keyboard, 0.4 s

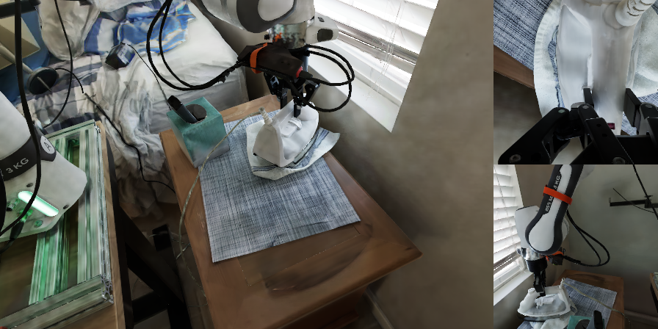R 58 417 553, -1 100 0, -76 -1 64, 35. Camera 551, -9 74 67, 99 12 0

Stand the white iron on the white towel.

> z23
